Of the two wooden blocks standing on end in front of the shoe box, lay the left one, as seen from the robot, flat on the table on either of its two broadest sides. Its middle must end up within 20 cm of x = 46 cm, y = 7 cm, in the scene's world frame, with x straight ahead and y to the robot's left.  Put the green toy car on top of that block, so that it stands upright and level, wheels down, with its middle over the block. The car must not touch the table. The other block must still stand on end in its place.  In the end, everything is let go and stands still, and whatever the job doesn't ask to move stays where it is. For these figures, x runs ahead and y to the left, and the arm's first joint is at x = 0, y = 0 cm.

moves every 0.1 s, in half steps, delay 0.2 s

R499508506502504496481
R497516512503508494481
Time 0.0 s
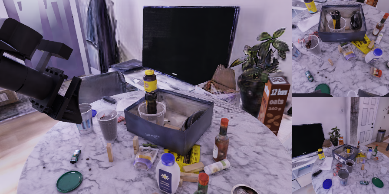C528 R449569355545568558578502438074

R493540527508518487490
R488568537508528483509
R489586541510538481500
R499582544513546477500
R514552534515542477500
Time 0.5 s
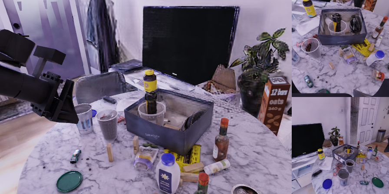C528 R445574360552563558575498434053

R520550536517544476500
R516560538519546476500
R513558528514538479500
R503568530512538479500
R504566533515542476500
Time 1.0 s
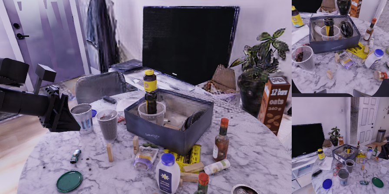C528 R444584368569551551561495421053

R507554525514538479500
R501564524512538479500
R501566524515540476500
R504556519514536479500
R499560524515536477500
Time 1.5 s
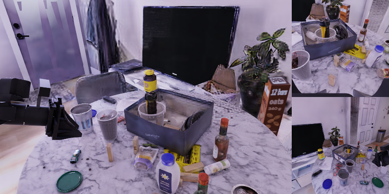C528 R442596377584538538544492410053

R500550532519538476500
R503536530521534478500
R503550528516532480500
R506554521516530480500
R509554523514526481500
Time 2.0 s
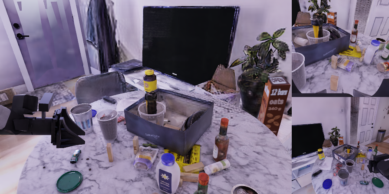C528 R441609384594524523526493404053

R511556513510520487500
R511548507507516489500
R513540510507514491500
R511540509505512492500
R509538505501510494500
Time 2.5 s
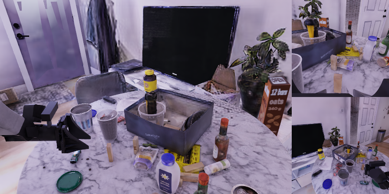C528 R442617389598515513513498401053

R506534501500508496500
R506534497498506496500
R507534495498506496500
R509538495496506496500
R509538495494506497500
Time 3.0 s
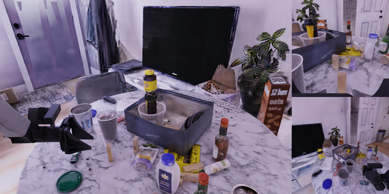C528 R443621392599511510510501400053

R509532493494504497500
R507526491494504497500
R508522487492504497500
R508524485490504499500
R506524483490504499500
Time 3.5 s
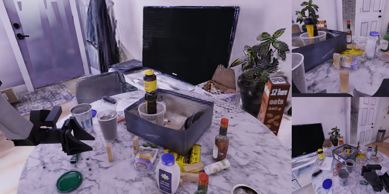C528 R443623393599510509509504400053

R506526483490504499500
R506524485490502499500
R503516488492502499500
R503506492
R500500496
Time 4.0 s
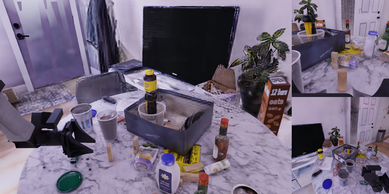C528 R444626392599510507507501400053

hold
hold
R506502499
R512504497
R528512497
R540518499
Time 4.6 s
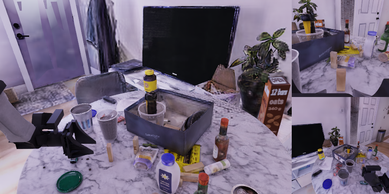C528 R445626392599509507507500400053

R532520502
R529516507
R523510513504492502500
R521510514504492502500
R521510512502494502500
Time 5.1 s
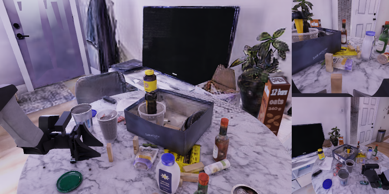C528 R451628390600509503503498400053

R519508510502494502500
R515506512502494502500
R514504516504492502500
R514504516502494502500
R510504515502494500500
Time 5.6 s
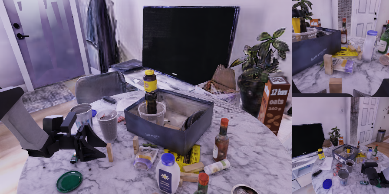C528 R456629390600509504504499400053

R508502515502494500500
R506500519504494500500
R504498521506494501500
R502498518506494501500
R502498518504494500500
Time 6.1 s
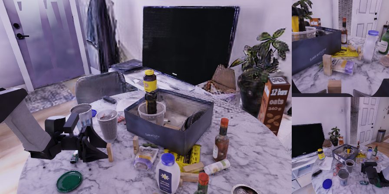C528 R458630389600509504504498400053

R500498518504494502500
R500500516504494502500
R500500514
R501500508
hold
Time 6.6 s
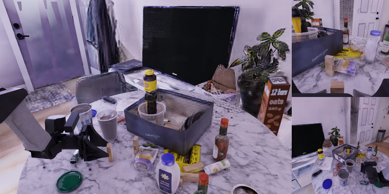C528 R458629391599509506506499400053

hold
hold
hold
hold
hold
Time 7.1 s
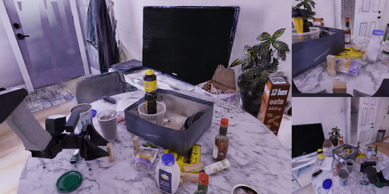C528 R458630392599510507507500400053

hold
hold
R500498500500502498460
R500498500500502498460
R500498500500502498460
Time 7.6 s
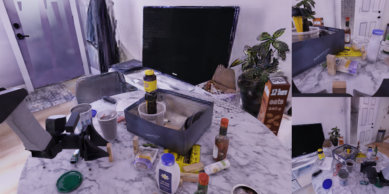C528 R458630392599510507507500400047

R498500498500502500479
R498500496500502500479
R498502496500500500479
hold
hold
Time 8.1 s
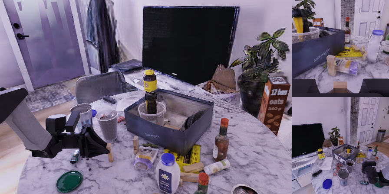C528 R458629392599510507507500400022

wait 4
R496492498498498502490
R492482497496498504490
R487468494488492513490
R483456492482486520490
R485458490477480530490
R487468494478476536490
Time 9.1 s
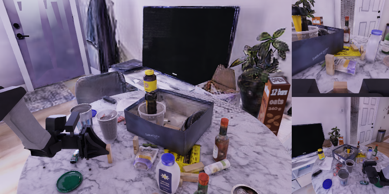C528 R458630391599511507507498400022

R491492487471472541490
R495510477467472547490
R493516473464470548490
R491512475466470549490
R486502482470468549490
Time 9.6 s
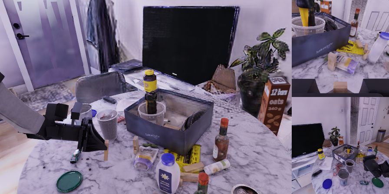C528 R457624388593533516522486403022

R485494488470466549490
R487488494472466549490
R487484494473466547490
R485486490473466547490
R482490484471464547490
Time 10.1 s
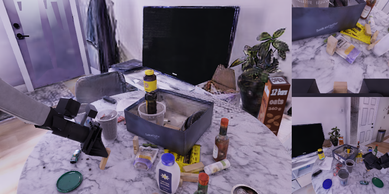C528 R457628383577561519541477412022

R480494482470464549490
R480498480470464549490
R480506478470464549490
R479520473466464551490
R474530467462464552490
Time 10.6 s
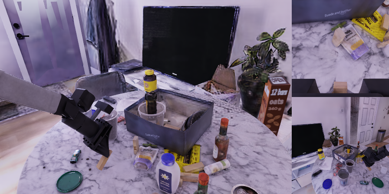C528 R458627382555581520560478423022

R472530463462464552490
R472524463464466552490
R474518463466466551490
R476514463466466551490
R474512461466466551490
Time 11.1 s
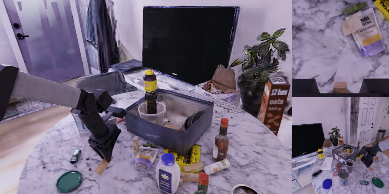C528 R457631379528595511577484439022

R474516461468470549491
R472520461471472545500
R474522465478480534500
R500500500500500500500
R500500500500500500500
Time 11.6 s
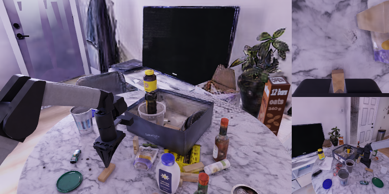C528 R457636375504600497588495454000

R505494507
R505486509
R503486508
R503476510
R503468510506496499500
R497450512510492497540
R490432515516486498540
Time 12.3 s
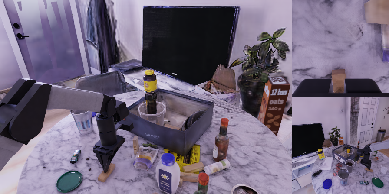C528 R456639374501600494589496455000

R469426523525478497540
R454424533533472494522
R434434549539464494500
R423448562543460493500
R422458568547458493500
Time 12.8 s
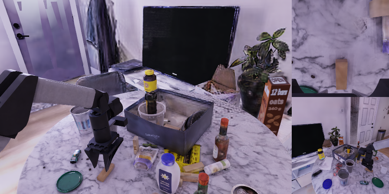C528 R453634372502600498591497460048

R424462566547458495500
R430464569547462495500
R440464572543468495500
R454466565537476494500
R461470560531480495500
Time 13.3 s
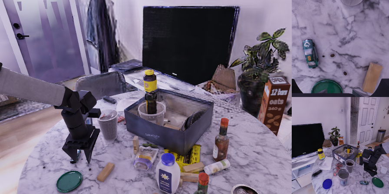C528 R436630378502599517598501483050

R466472549527484497500
R469472541522488498500
R474470535518490498500
R476468534516490500500
R481468530516492500500
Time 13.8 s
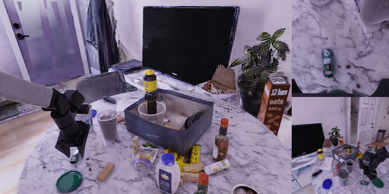C528 R428631385501596529600501494050

R481470526514492500500
R481470524514494500500
R477472522514492500500
R480472520512494501500
R484470516512494501500
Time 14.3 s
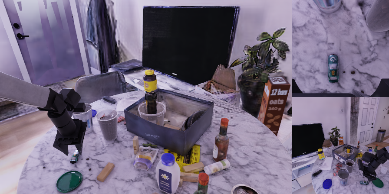C528 R425631389501594533600500498050

R490468517512496501500
R492468515510496501500
R492468513510498501500
R493468511510498501500
R493470511508498501500
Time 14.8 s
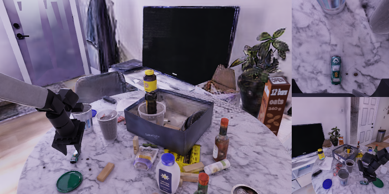C528 R423631389501594535600500499050

R495480508506498501500
R496496504
R498504500
R500504498
R500506498
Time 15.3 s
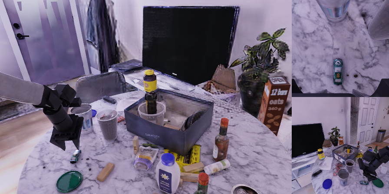C528 R422626391500592539600500500050

R500504498
R500504498
R500504498
R500504498
R500504498
R500504498
R500504498
R500504498
R500504498
R500504498
R500504498
hold
R500510502
R499516506
R496534514496500500500
R494552519
R496548516
R500538522
R507522531
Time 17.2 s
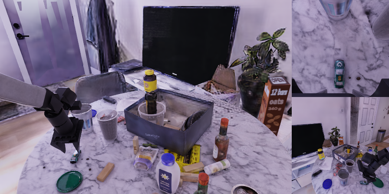C528 R421632391499593537600501501050

R508520537504504496500
R506520535
R505520529
R505516525
R507514523
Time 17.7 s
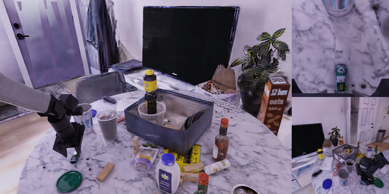C528 R420638394499594535600501502050

R507514525
R507512523
R506510521
R506506519
R506504519
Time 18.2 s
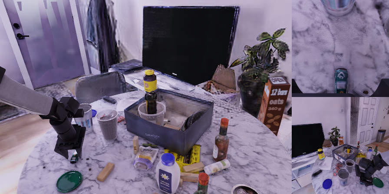C528 R420641395499594535600501501050

R506502519
R506500517
R506500517
R506502515
R505502513
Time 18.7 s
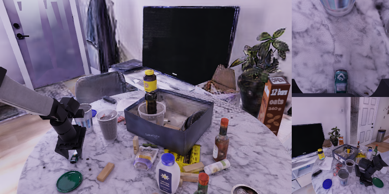C528 R420642396499593536600501501050

R501502506
hold
hold
hold
hold
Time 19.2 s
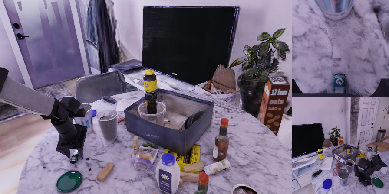C528 R421642397500593536600500500050

hold
R500498498500500500460
R500496498500500500460
R500496498500500500463
R500496498500500502478
R500496498500500502478
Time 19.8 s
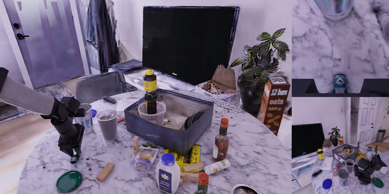C528 R421642397500593537600500500023

R500496498500500500478
R500486500
R500476498
R507454493500502500490
R513432487500504502490
R533426472500512500490
R553422460504520500490
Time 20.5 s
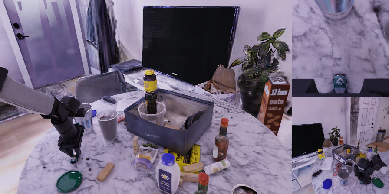C528 R421641397500594535600500500023

R557434460506522499490
R563456445502524500490
R560480432498524500490
R558490428496526502490
R566492429498528500490
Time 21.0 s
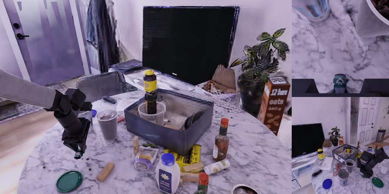C528 R430632392504593537599500489023

R571486442502528498490
R568484451504526496490
R559484462506522497490
R550484471507518495490
R539486476507514495490
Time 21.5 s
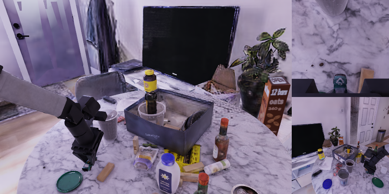C528 R443634379508595531596501471023

R532484482507512495490
R528482485506512497490
R526482487506510497490
R524482487505508494490
R523484489505508494490
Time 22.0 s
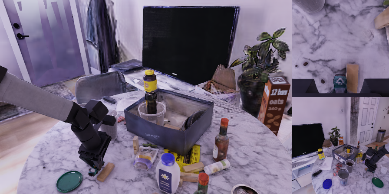C528 R448635375511594531593501464023

R522484486504508496490
R522486484504508496490
R518486486504506496490
R511486491504504496490
R505486494
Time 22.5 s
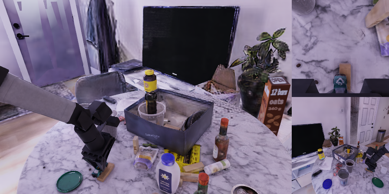C528 R452635373513594531592501460023

R505484494
R505484494
R503486494
R504486496
R506486499
